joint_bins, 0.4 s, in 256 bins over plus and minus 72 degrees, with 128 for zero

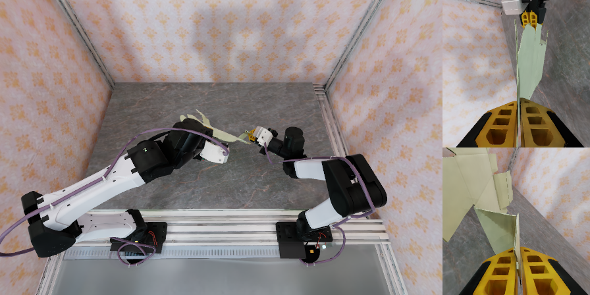R joints 13 90 27 47 -36 -38, 352 -121 135, 62 75 -23, 75 -48 46, 1. L joints -53 70 68 -33 -21 73, 254 38 289, 72 -42 -55, -50 23 -84, 1. Camera -111 2 851, 49 0 -87, 0 -100 0

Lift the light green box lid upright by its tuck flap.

126 127 130 117 121 148 0 126 141 145 119 121 121 0
